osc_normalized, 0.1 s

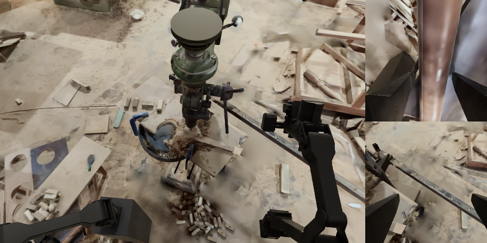R 350 -313 275, 74 0 -67, 1 -100 0, 86. L -127 585 -231, 13 -9 -99, 55 84 0, 49. Camera -109 27 979, 51 3 -86, 8 -100 1

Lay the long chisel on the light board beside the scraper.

[0.000, 0.000, 0.000, 0.000, 0.000, 0.000, -1.00, 0.000, 0.000, 0.000, 0.000, 0.000, 0.000, 0.79]
